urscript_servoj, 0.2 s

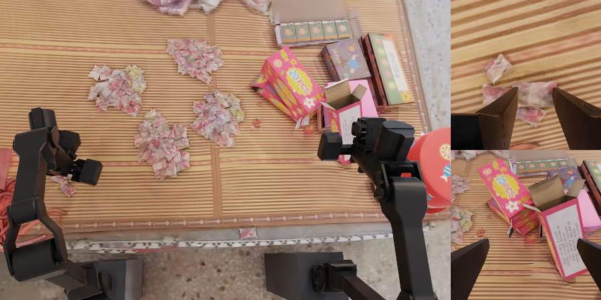R joints 0 71 73 -45 -1 0, 350 -307 254, 73 1 -69, 1 -100 -1, 86. L joints 15 104 72 -60 0 29, 303 390 38, -3 -1 -100, -24 -97 2, 32. Camera 83 90 1012, 28 -12 -95, -3 -99 12
servoj([-0.0062, 1.2323, 1.2674, -0.7910, -0.0145, -0.0006]) # right
rq_move(0) # right
servoj([0.2538, 1.8129, 1.2492, -1.0391, -0.0017, 0.5017]) # left
rq_move(161) # left

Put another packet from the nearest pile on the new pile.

servoj([0.2568, 1.8373, 1.2299, -1.0040, -0.0054, 0.5407]) # left
rq_move(122) # left
